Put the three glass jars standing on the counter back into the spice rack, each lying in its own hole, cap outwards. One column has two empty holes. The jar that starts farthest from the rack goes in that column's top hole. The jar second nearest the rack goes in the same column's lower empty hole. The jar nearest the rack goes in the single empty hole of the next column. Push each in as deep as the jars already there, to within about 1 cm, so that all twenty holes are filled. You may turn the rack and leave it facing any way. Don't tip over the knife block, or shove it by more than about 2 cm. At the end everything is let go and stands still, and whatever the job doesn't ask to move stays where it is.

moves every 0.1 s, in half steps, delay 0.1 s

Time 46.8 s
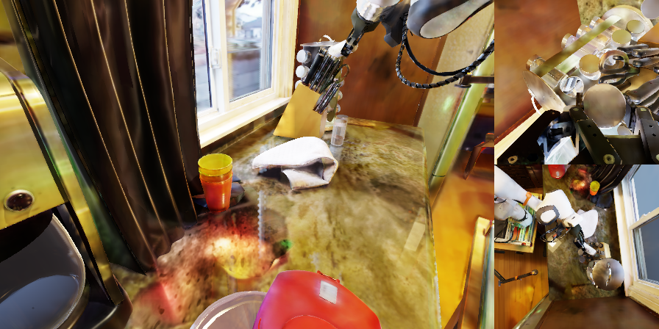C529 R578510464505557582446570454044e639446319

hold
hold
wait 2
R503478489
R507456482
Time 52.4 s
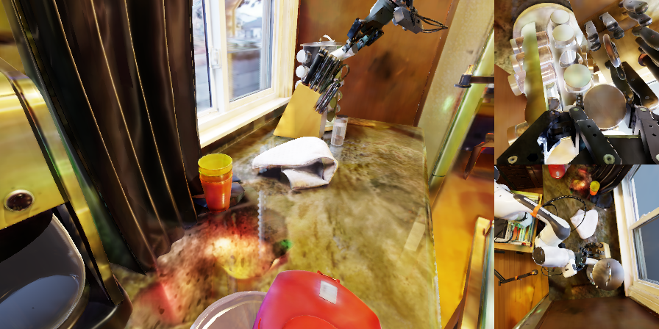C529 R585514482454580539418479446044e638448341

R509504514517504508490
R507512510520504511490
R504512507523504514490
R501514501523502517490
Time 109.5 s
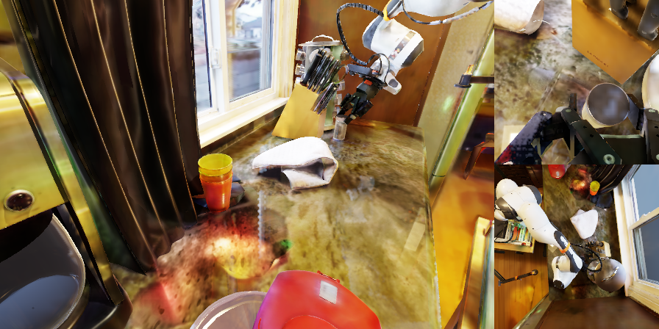C529 R587574474441580488481500598052e613470374

R500510508
R499508507
R499504507
R500500508
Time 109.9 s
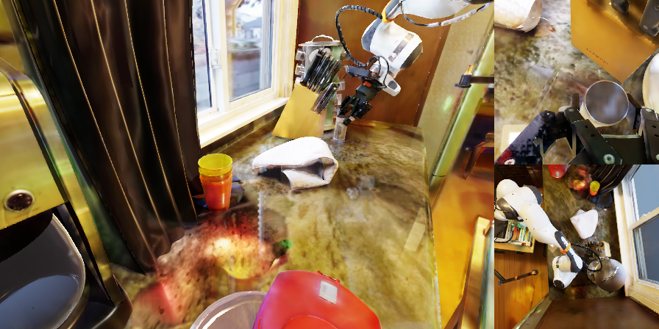C529 R587576475441580488481500598052e613471374

R501496507
R500496506
R500496503
R500498500499500501460
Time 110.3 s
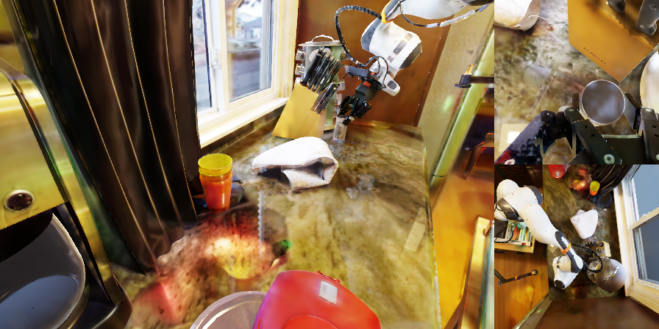C529 R587576476441580489481500598052e613471374

R500500497499500501460
R500500497499500501460
R500500497497500500460
R499500496497500500460
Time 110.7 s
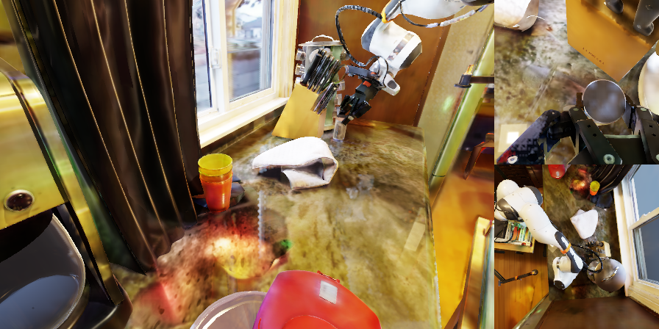C529 R587576476441580489481499598044e613471375

R499500496497500500460
hold
hold
hold
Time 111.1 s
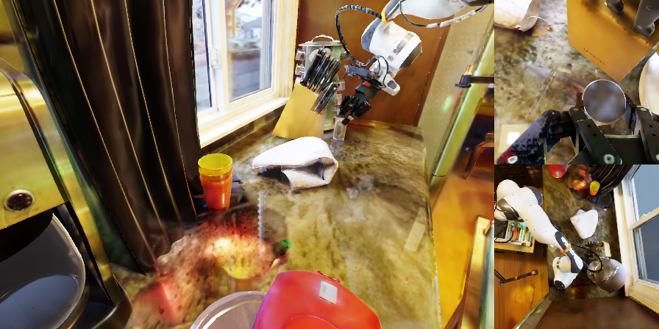C529 R587576476441580489481500598044e613471375

hold
hold
hold
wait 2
R514476503
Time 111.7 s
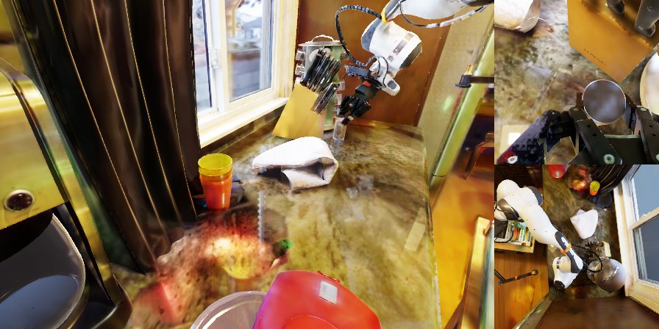C529 R587576475441580488481500598044e613471375

R527452504
R561424512503496500490
R589400515506494500490
R588398514514480500490
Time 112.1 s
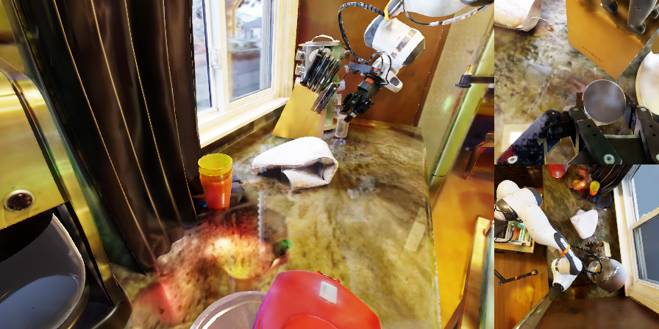C529 R592570477441580488480501598044e616471375

R572406507523468500490
R548422503531458500490
R531438500534452500490
R523446497534450500490
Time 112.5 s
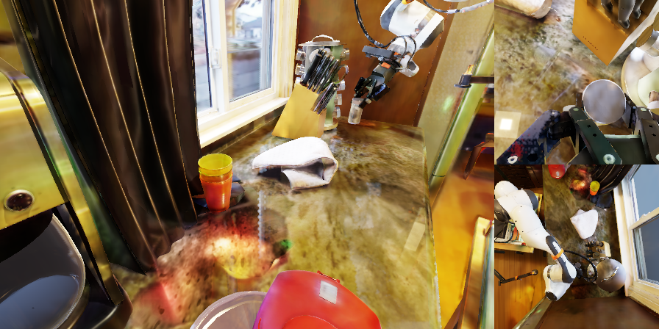C529 R602559480442581488466490594044e620469375

R524450496534448500490
R527448498535448498490
R530444498537448500490
R527442498535448501490
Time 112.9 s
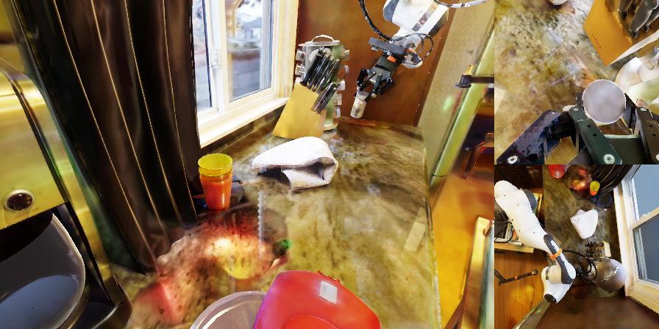C529 R605554481446583487445477581044e622467374

R527442498535448501490
R524444498535450501490
R523446500537450500490
R523448500537448500490
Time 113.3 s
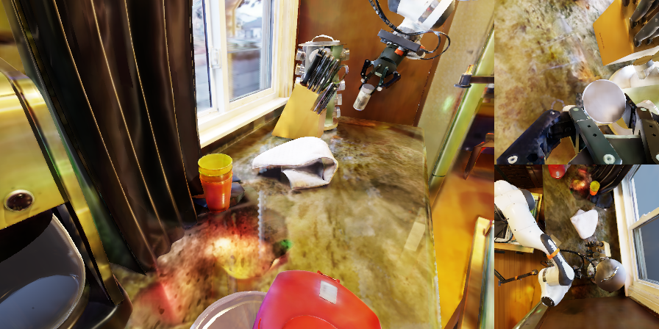C529 R609548482449585489429465562044e624466373

R521448498537448500490
R521450501537448500490
R520450500537448500490
R520452500537448500490
